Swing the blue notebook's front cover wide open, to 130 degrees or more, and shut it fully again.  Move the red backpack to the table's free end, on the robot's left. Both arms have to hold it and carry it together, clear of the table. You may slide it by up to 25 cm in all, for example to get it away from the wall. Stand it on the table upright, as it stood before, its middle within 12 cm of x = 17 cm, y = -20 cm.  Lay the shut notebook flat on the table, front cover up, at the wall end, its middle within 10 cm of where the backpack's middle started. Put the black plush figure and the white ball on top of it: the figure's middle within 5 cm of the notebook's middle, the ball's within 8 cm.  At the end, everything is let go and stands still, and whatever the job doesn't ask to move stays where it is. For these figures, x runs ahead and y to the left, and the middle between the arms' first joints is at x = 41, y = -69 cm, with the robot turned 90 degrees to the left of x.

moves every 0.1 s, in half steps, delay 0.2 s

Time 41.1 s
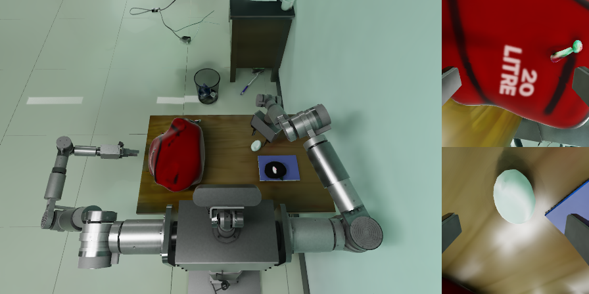C562 R547818431485599496569507428075e557696371 L394800402592536513538412473081e330771313

R496568499500480500500
R495562495498488499500
R495552495
R497536497500498500492
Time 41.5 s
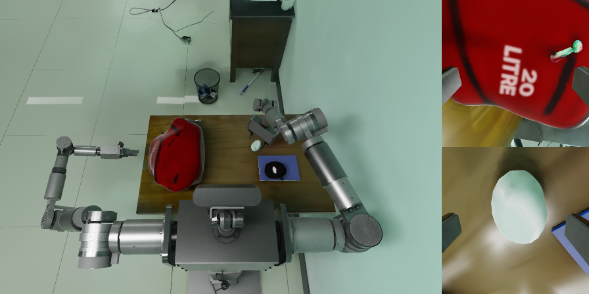C562 R545829431486599494577507437075e558704373 L394800402592536513538412473081e330771313

R497526495500500500492
R499512498500500500483
R500504500500500500485
R500500500500500500494
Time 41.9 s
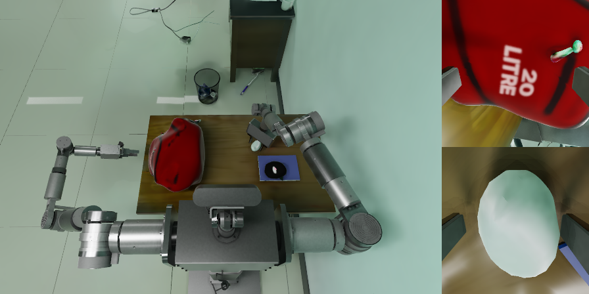C562 R545835430486599494577507437059e558709373 L394800402592536513538412473081e330771313

hold
hold
hold
hold
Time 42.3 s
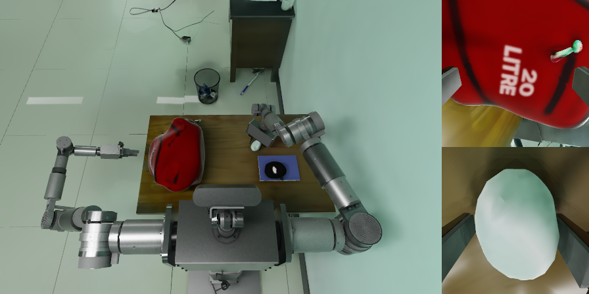C562 R545835431486599494578507437054e558709373 L394800402592536513538412473081e330771313

R500500500500500500489
R500500500500500500489
R500500500500500500494
R500500500500500500494
R500500500500500500494
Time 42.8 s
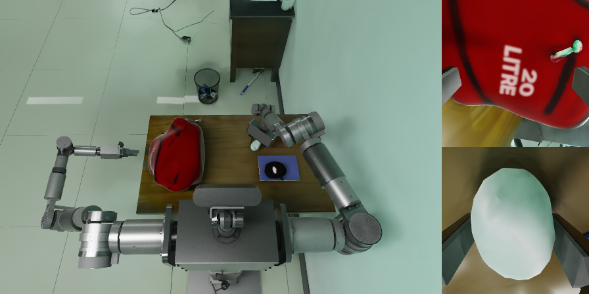C562 R545835431486599494578507437048e558709373 L394800402592536513538412473081e330771313

R500490500500500500504
R500482500
R500464500
R499448502
R499452504
R499462504
